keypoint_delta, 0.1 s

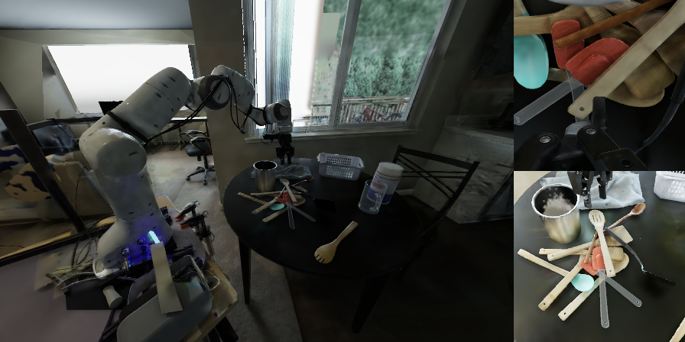R 159 400 876, 4 94 -34, 74 20 64, 59. Camera 592, -1 45 89, 100 3 0

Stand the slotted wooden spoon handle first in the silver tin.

R520521496472509527502502502
